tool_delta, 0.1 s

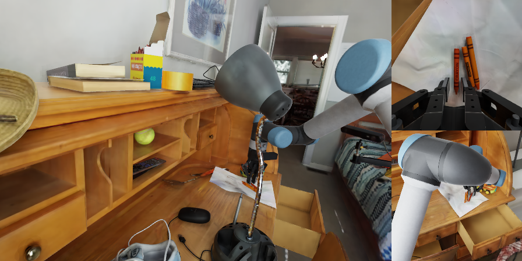R 303 447 890, 0 100 1, -92 0 -38, 19. Camera 645, 2 26 97, 100 -10 0

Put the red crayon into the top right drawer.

R501500502500500500501
